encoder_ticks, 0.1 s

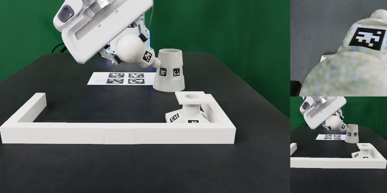R joints -20 17 9 -135 60 135 -31, 492 -14 133, 13 64 -76, -28 76 59, 60. Camera 1078 -28 240, -93 8 -35, 8 100 2
1819,2245,2150,517,2726,3579,1696,60

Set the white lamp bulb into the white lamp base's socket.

1826,2261,2172,555,2682,3575,1528,19
